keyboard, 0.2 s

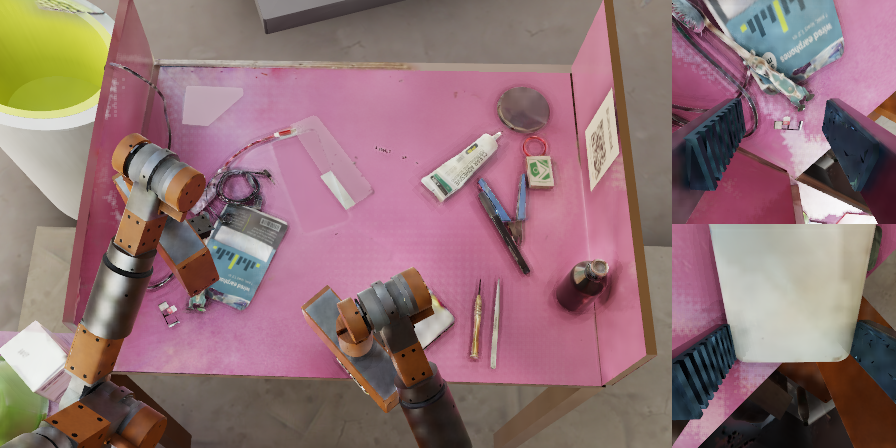R 33 1138 259, 5 100 6, 65 1 -76, 74. L -208 1081 383, 3 100 -8, 59 -9 -80, 51. Camera 1166, 0 92 38, 100 0 0

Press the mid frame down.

R> f2 w1 x41
